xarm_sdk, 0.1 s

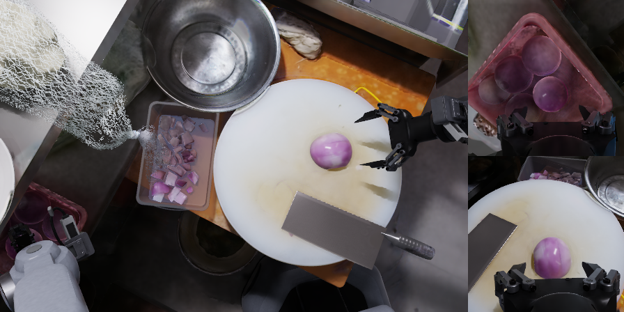R 426 -91 147, 12 59 -80, 98 -20 0, 90. L 403 641 110, 20 48 -85, -96 -9 -28, 83. Camera 337 207 1012, 15 -4 -99, -27 -96 0
right.set_servo_cartesian([426.5, -90.8, 147.3, 179.7, -37.2, 78.6])
right.set_gripper_position(850)
left.set_servo_cartesian([403.2, 641.4, 109.9, -162.0, 26.1, -76.5])
left.set_gripper_position(787)

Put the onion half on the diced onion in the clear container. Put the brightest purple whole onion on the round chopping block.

right.set_servo_cartesian([429.4, -76.5, 124.2, 179.8, -37.0, 79.8])
left.set_servo_cartesian([411.7, 654.6, 85.1, -162.1, 26.0, -76.5])
left.set_gripper_position(789)
